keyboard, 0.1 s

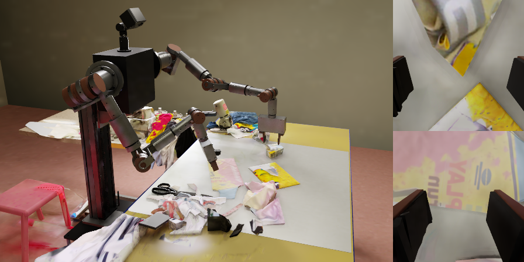R 85 784 1662, 35 94 4, 17 -2 -98, 43. L 414 772 1955, 7 99 9, 91 -3 -42, 72. Camera 873, 0 34 94, 100 0 0

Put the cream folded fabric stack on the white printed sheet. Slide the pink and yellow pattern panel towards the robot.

R> d2 f3 w12 x3 L> d1
